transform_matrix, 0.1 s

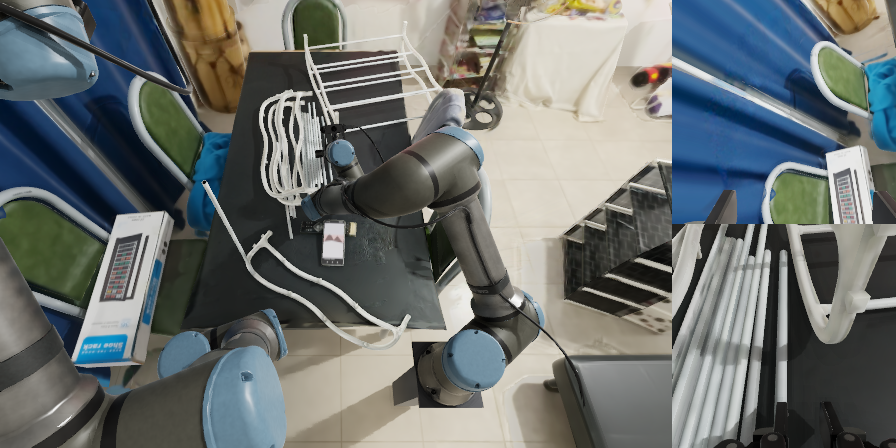R 774 -1 24, 70 9 -70, 13 -99 0, 24. L 349 386 742, 54 53 -65, 1 -78 -62, 88. Camera -117 -17 972, 52 0 -86, 0 -100 0
right matrix: 0.698 0.128 0.704 0.774 0.090 -0.992 0.092 -0.001 0.710 -0.001 -0.704 0.024; gripper: 0.024
left matrix: 0.839 0.012 0.544 0.349 -0.331 -0.781 0.529 0.386 0.431 -0.624 -0.652 0.742; gripper: 0.088

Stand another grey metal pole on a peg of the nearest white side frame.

right matrix: 0.702 0.129 0.700 0.765 0.092 -0.992 0.090 -0.005 0.706 0.001 -0.708 0.022
left matrix: 0.839 0.014 0.544 0.349 -0.330 -0.782 0.528 0.386 0.433 -0.623 -0.651 0.742
